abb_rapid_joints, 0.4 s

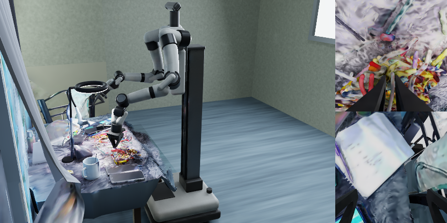R joints 20 14 -2 -122 -5 51 0, 526 -237 150, 73 -11 -67, 3 -98 20, 89. L joints -8 37 -18 -89 -11 58 -46, 477 320 63, 11 -8 -99, -57 -82 1, 12. Torso joints 720. Base. Camera 701 1910 835, -29 -89 -34, -95 31 0
T_ROB_R: MoveAbsJ [20.1,13.9,-1.7,-121.6,-5.0,51.4,0.0], vmax, fine, tool0;
T_ROB_R: g_MoveTo 89.0;
T_ROB_L: MoveAbsJ [-7.9,37.5,-17.9,-88.7,-11.0,57.7,-46.2], vmax, fine, tool0;
T_ROB_L: g_MoveTo 11.9;
Set_torso [720.0];
Set_base [0.0,0.0,0.0];

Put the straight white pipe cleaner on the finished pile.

T_ROB_L: MoveAbsJ [-0.1,47.2,-10.0,-108.0,-2.0,61.6,-44.9], vmax, fine, tool0;
T_ROB_L: g_MoveTo 42.0;
Set_base [0.0,0.0,-0.1];
